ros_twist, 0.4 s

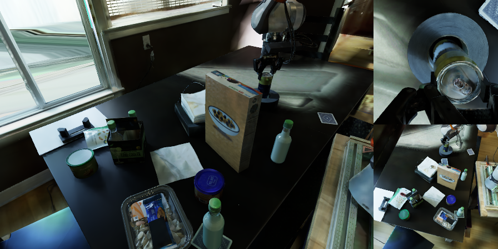R 454 -447 136, -1 0 -100, 70 71 -1, 53. Camera 193 510 545, 50 -64 -59, -80 -60 -4

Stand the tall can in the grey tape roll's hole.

twist: {linear: {x: -0.001, y: 0.001, z: -0.003}, angular: {x: 0.01, y: 0.01, z: 0.01}}
gripper: {position: 0.079}
